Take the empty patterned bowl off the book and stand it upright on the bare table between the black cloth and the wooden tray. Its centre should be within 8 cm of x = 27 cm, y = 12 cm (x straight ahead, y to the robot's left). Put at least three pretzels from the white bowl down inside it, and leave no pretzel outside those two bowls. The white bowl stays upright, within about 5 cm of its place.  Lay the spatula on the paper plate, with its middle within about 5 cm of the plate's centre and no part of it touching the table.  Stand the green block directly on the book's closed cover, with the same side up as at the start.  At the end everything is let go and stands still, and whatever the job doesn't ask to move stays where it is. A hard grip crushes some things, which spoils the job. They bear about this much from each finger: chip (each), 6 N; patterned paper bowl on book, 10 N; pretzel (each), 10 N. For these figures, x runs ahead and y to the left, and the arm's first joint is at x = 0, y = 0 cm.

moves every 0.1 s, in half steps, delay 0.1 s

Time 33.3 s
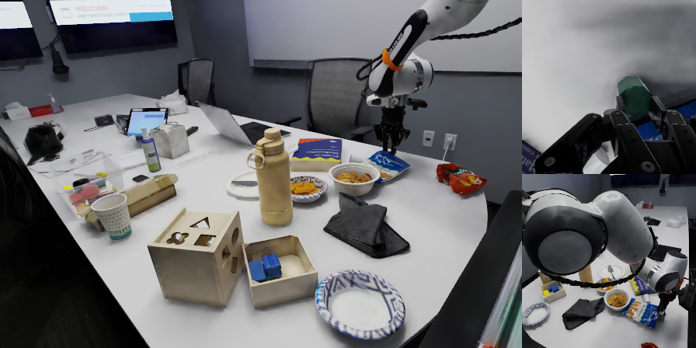C526 R606614502500600501548500412029e615480406

R505546490497504500476
R506528486496504498485
R505510485494504500495
R505474485494504500500
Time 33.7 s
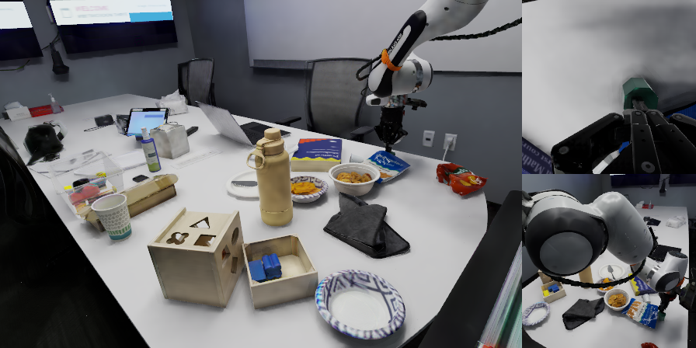C526 R606614503500600501548501412000e615481406

R505438485494504500500
R505402485494504500500
R502370485
R500390482
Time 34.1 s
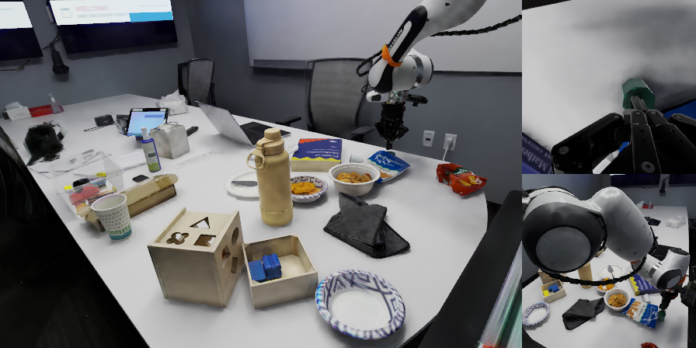C526 R607609504501600501547501412000e615478405

R496422474
R495460470494502503500
R492484470496502504500
R493492474496502504500
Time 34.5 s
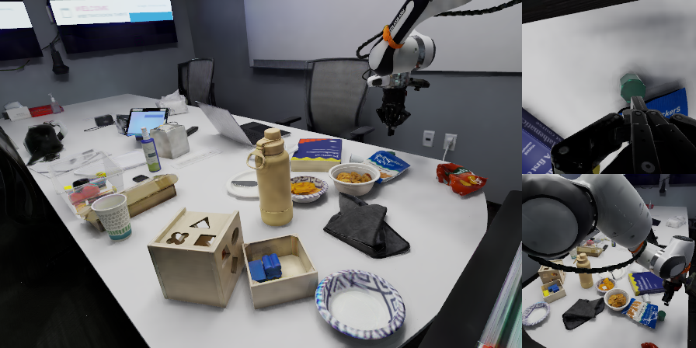C526 R607599504502600501547500412000e615472402

R493490480496502504500
R494486487
R495484491
R497486494
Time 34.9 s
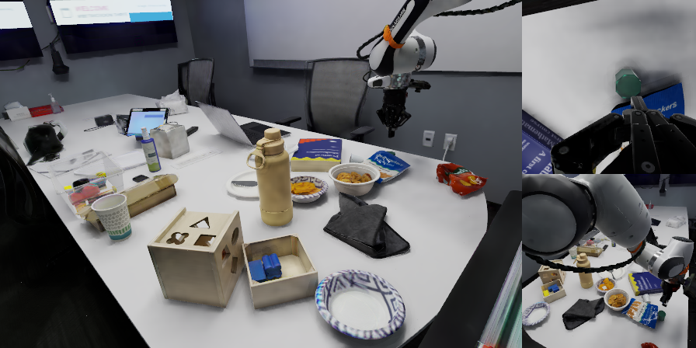C526 R607599502501600500546499411000e615471402

R499492496
hold
R500504500
R501506501
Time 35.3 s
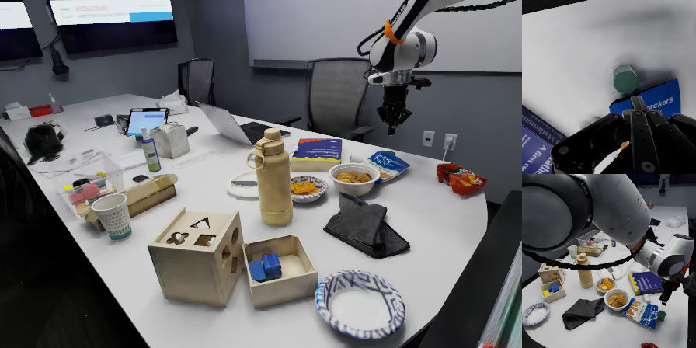C526 R606597501500600499546499411000e615469401

R500506503
R501504504
R501504504
R501504504
R501504504
R501504504
R501504504
R500516506501498501540
R501530507501498501540
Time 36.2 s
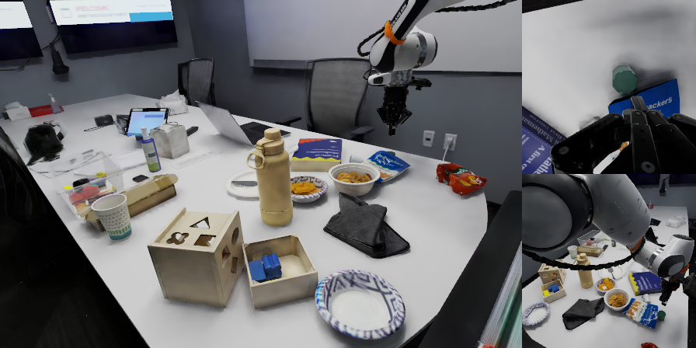C526 R606597501500600499546499411001e615469401

R500542508501496501540
R498550513503496500540
R498564518506498500534
R499576523506498500526
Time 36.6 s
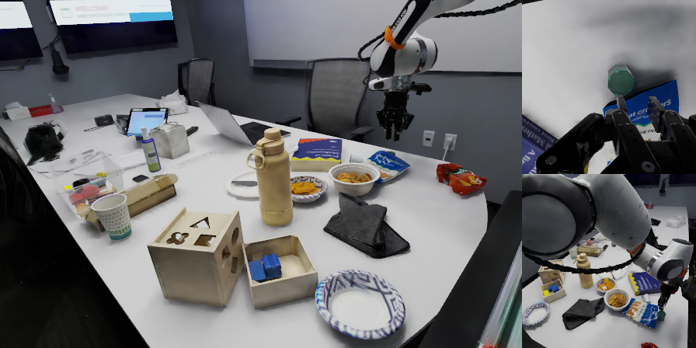C526 R607602499500600497548497412034e615471402

R500582524507498499517
R501586526507498499508
R504582529506498497500
R506576527507498496500
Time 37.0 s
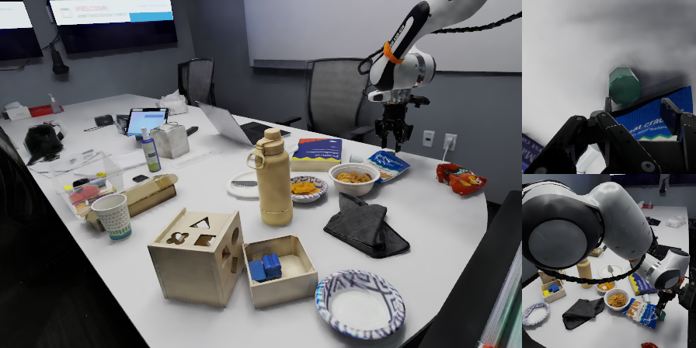C526 R606612498498600497548498412056e616477405

R507554529507498496500
R500500500500500500500
hold
hold
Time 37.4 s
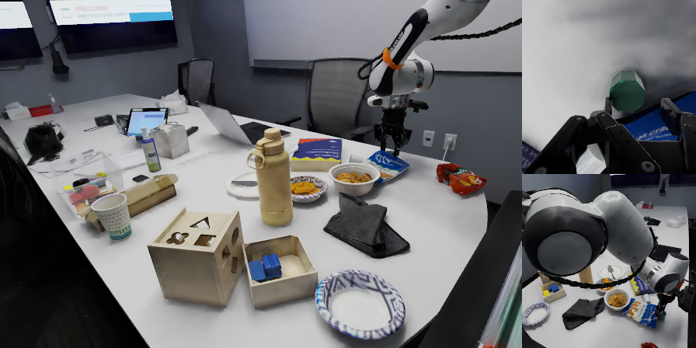C526 R605615499498600497548499412056e616480406

hold
R500490497
R500482497
R503474503501494499500
R507468507503488497500
R511468512503482497500
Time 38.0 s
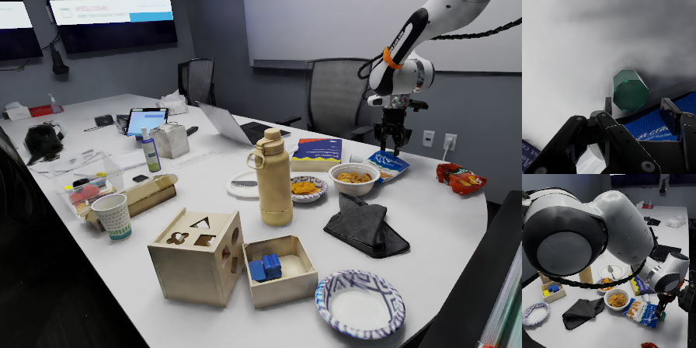C526 R605614500497600498549499413056e616480406

R513472515503480495500
R514478512503482495500
R514482512502484493500
R511486509500488494500
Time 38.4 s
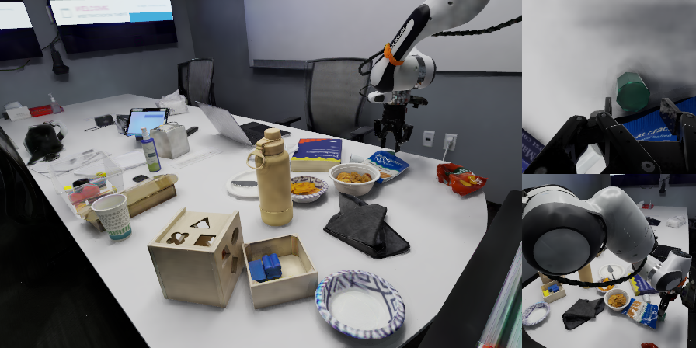C526 R606612502497600499555501417056e616479405

R508488506500492494500
R507490505500496494500
R507490505500496494500
R507490505
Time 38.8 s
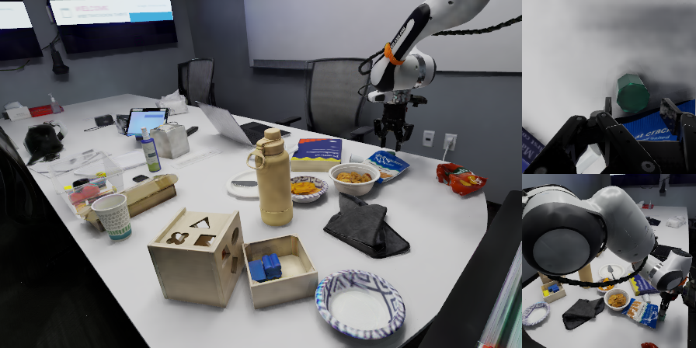C526 R607611502498600499558500418056e617479405

R504492504
R503492503
R501496501
hold
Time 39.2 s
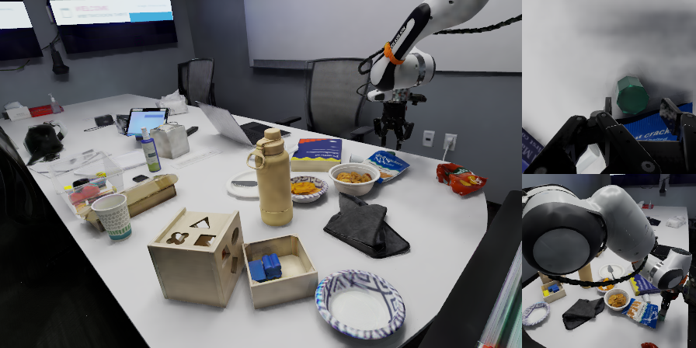C526 R607610503500600499560499420056e617479405

hold
hold
hold
R499508499
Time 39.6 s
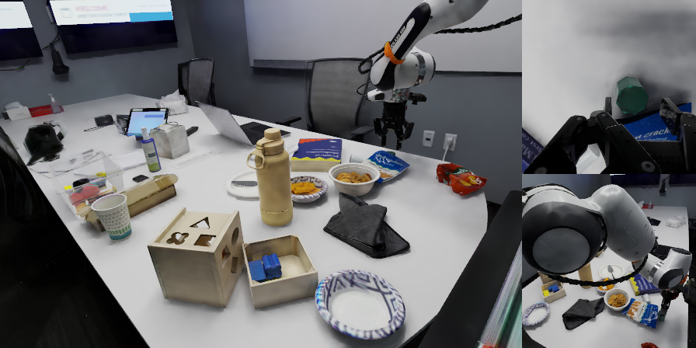C526 R607610503500600499559499419056e616479405

R499516499500502500500
R501524499
R501532499500504500500
R500538500
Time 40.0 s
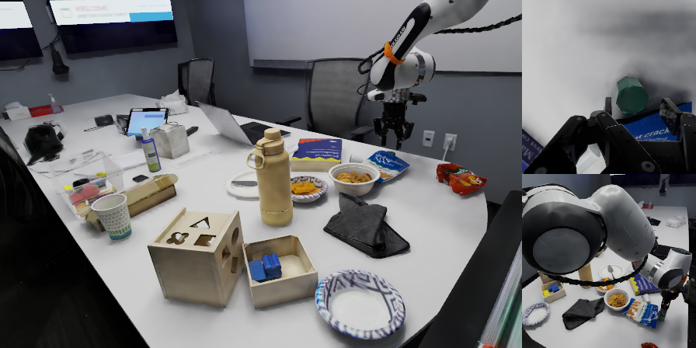C526 R607610502500600499558499419056e616479405

R501542501
R501544504503502500500
R501544510
R502544514506504500500
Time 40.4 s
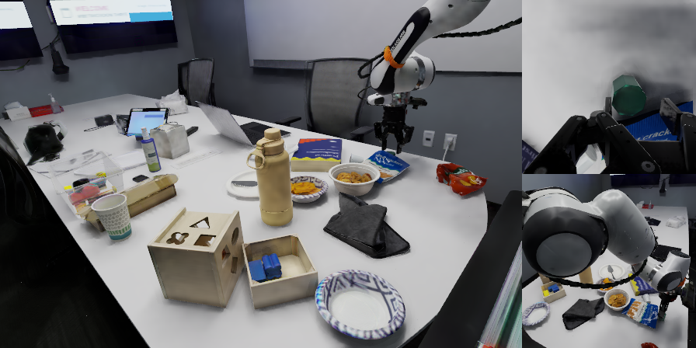C526 R607614500500600497557497418056e617480406

R503544519506504500500
R503538519506502500500
R505532520507502499500
R503526521507500499460
